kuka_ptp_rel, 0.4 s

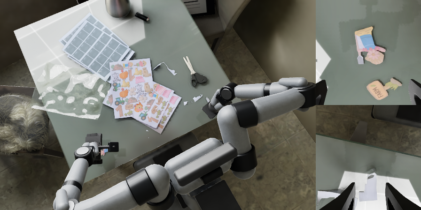R joints -29 91 -72 -134 -89 -37 -37, 187 -246 20, 1 -1 -100, -20 98 -1, 32. L joints -66 80 -99 -111 -19 4 -42, 265 318 56, 1 0 -100, -91 41 -1, 86. Camera 33 128 1391, 21 -11 -97, -46 -89 0

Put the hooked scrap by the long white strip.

R: PTP_REL {A1 0.79, A2 -0.72, A3 0.07, A4 0.51, A5 -0.44, A6 0.41, A7 -0.19}
R: GRIP(31.5)
L: GRIP(87.7)
